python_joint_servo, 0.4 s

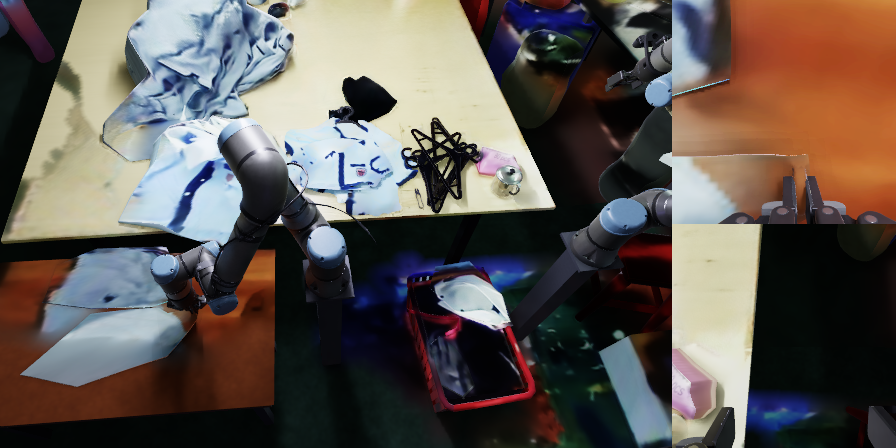R joints -73 -54 -112 -79 83 14, 371 -536 490, 46 -1 -89, 1 -100 2, 87. L joints 24 -108 -130 -32 89 115, -49 931 52, 4 0 -100, -2 -100 0, 9. Camera -671 527 1400, 56 -7 -83, -12 -99 0
right.servo_j([-1.273, -0.948, -1.948, -1.383, 1.445, 0.252])
right.gripper.move(0.087)
left.servo_j([0.414, -1.887, -2.271, -0.553, 1.548, 2.010])
left.gripper.move(0.009)

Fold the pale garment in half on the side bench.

right.gripper.move(0.088)
left.servo_j([0.452, -1.834, -2.157, -0.700, 1.485, 1.989])
left.gripper.move(0.000)
